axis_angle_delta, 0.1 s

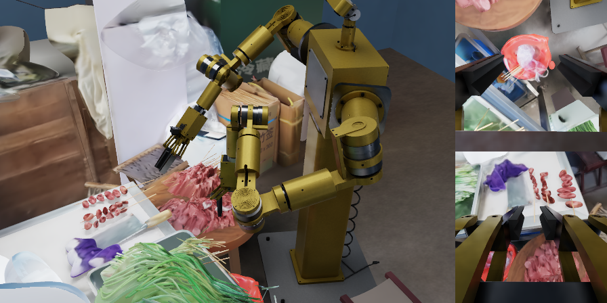R 561 68 297, 60 39 -70, 39 -91 -16, 25. L 335 255 220, 0 0 -100, -98 21 0, 77. Camera 497 1558 1369, -9 -82 -56, -99 11 0

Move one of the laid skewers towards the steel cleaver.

right position: -0.3 -0.2 1.5; rotation: 0.58 0.49 -0.65 0.2; gripper: 2.6
left position: 0.0 0.0 0.0; gripper: 7.8
